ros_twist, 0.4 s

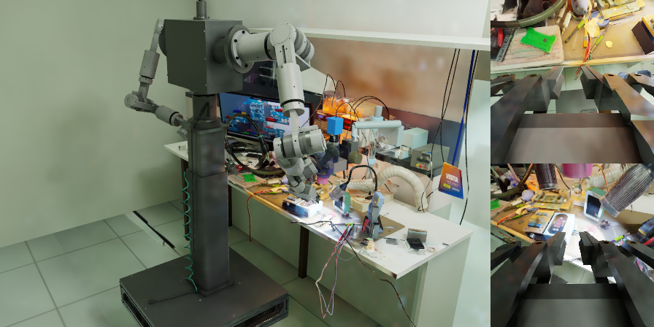R 363 -328 126, 71 40 -58, 45 -89 -6, 21. L 289 143 129, 57 -5 -82, -9 -100 0, 27. Base. Camera -857 -1523 907, 55 76 -34, 81 -59 0

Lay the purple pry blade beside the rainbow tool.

right_twist: {linear: {x: 0.086, y: -0.067, z: 0.043}, angular: {x: 0.03, y: -0.04, z: -1.06}}
right_gripper: {position: 0.022}
left_twist: {linear: {x: 0.000, y: 0.000, z: 0.000}, angular: {x: 0.00, y: 0.00, z: 0.00}}
left_gripper: {position: 0.029}
cmd_vel: {linear: {x: 0.000, y: 0.000}, angular: {z: 0.000}}
